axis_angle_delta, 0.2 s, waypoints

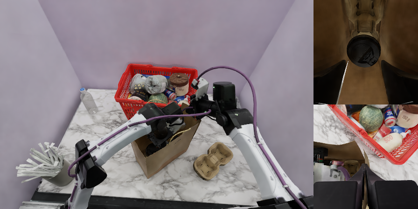R 387 -145 298, 64 58 -50, 64 -76 -5, 2. L 269 -16 179, 15 -16 -97, -77 -64 -2, 76. Camera -42 -24 833, 64 3 -76, 5 -100 1

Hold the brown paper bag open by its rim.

right position: 0.0 0.0 0.0; gripper: 0.0
left position: -1.4 0.9 4.3; rotation: -0.83 -0.55 -0.05 7.3; gripper: 5.0
